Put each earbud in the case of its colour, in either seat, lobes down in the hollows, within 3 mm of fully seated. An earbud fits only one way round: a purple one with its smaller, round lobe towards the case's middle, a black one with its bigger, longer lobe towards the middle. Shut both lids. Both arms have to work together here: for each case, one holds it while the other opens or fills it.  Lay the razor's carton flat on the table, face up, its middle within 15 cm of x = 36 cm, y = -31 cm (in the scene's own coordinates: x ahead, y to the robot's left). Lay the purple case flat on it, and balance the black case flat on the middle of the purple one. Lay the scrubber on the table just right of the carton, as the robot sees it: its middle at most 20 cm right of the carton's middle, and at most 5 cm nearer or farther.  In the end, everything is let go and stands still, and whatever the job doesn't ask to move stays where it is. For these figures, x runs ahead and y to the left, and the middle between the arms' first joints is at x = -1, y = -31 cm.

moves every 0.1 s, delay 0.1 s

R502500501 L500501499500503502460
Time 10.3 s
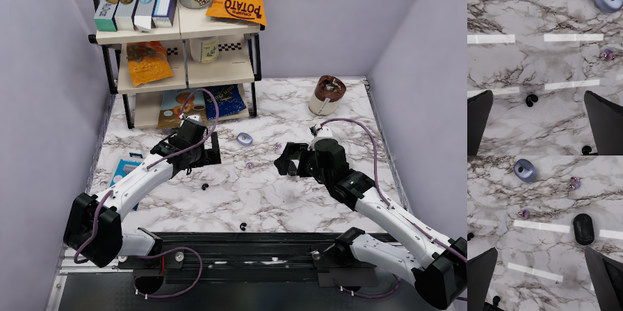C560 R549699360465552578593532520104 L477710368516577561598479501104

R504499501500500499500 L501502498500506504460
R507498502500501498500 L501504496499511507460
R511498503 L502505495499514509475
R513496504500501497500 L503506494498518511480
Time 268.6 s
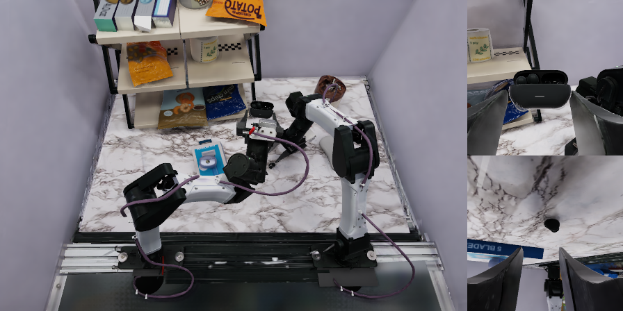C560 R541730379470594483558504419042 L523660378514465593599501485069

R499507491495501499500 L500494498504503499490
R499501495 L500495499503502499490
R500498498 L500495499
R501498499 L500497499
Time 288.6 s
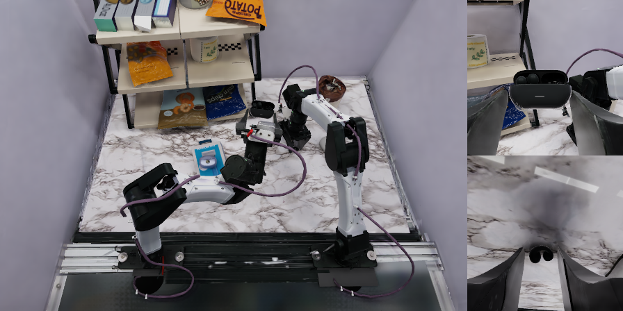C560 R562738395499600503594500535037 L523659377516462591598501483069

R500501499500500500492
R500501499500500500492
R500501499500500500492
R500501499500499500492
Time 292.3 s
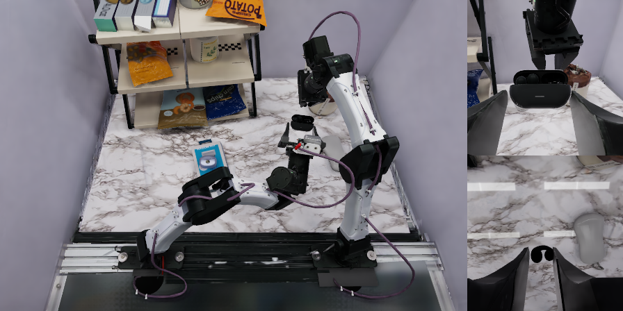C560 R563682407503585553600494503026 L556673376516463592598497482069

R500437483521509503500 L520521515499499506490
R502440480522511503500 L519522521499499507490
R503445478522512503500 L519521527500499507490
R503453478520512503500 L517518528501499506490
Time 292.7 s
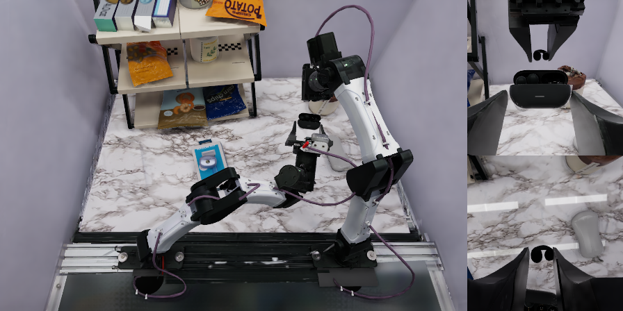C560 R563670400507577563600495495026 L561673379515463592598496482069

R505456482521511503500 L517518530501500506490
R509462486522512504500 L518519529501501507490
R512478495518510503500 L516517522501501507490
R511486504515507503500 L512517515500502506490
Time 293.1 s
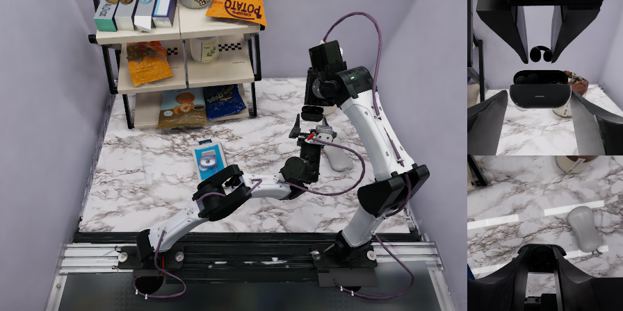C560 R565666392513571570599495487026 L565673387513460591599496484069

R508489511514505503500 L508519509499502506490
R506490513512504503500 L507517506499502506490
R506485510512503503500 L506517506499501505490
R507480508512503503500 L506515505499501504490
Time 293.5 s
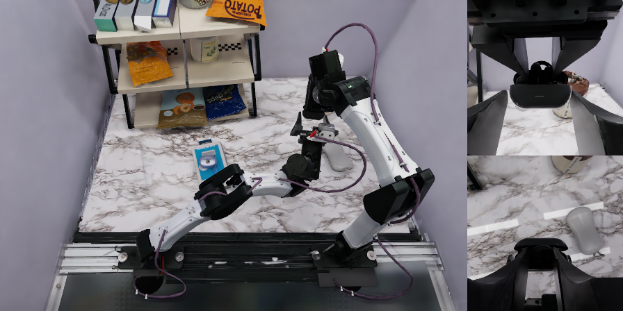C560 R566671394514569571599496485026 L566675388515462591599499484069

R507481507511502503500 L505512504
R506482506510501502500 L503510504
R506482506510501502500 L501505503
R505482505510500502500 L499501502
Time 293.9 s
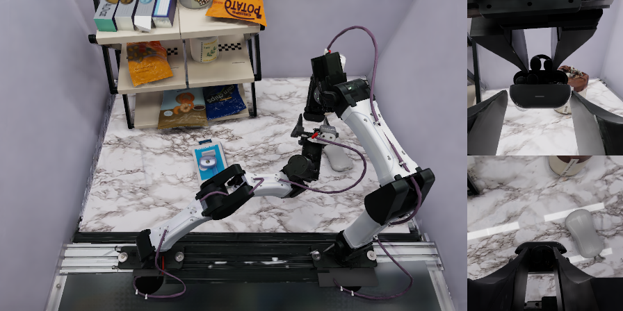C560 R568673396515569571598496482026 L567679388517462591598502482069

R504481504510500502500 L499498501
R502479503510499503500
R501476503510499503500 L500498499
R500476503510499502500 L499498499
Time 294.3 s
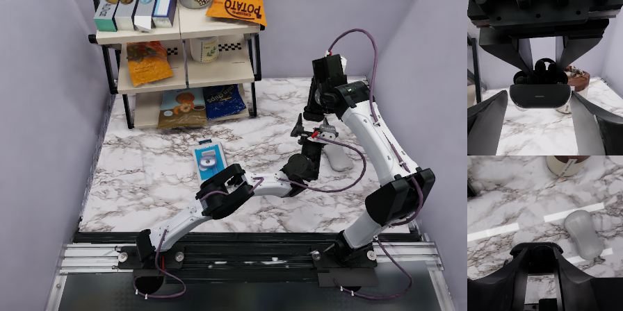C560 R569674396515568572598497482026 L567679389517463591598503483069

R500477503509499502500
R500477503509499502500
R500477502509499502500
R500479502508499502500
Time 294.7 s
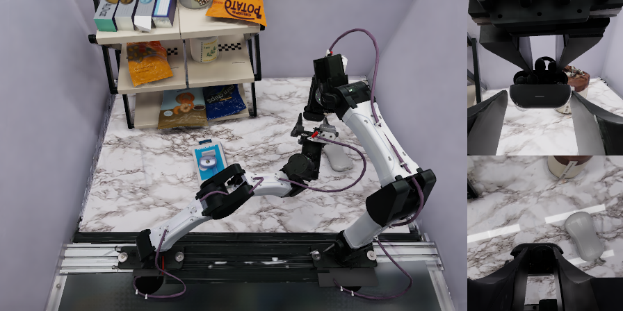C560 R569672397515566574598498482026 L567678389517463591598503483069

R500485501506500501500
R500493501
hold
R500504500
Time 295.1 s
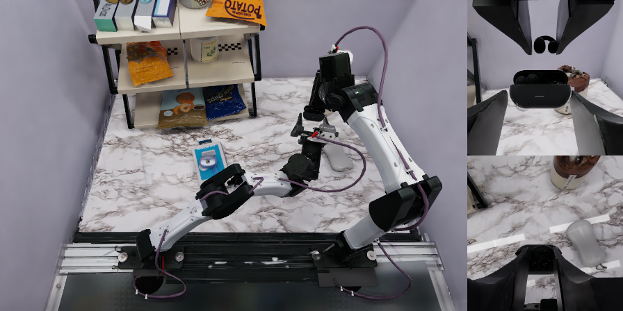C560 R569667397513561578598501483026 L567678389517462591598502483069

R500504500
R500504500
R500504500
R500504500
R500504500
R500504500
R501504500
R501504500
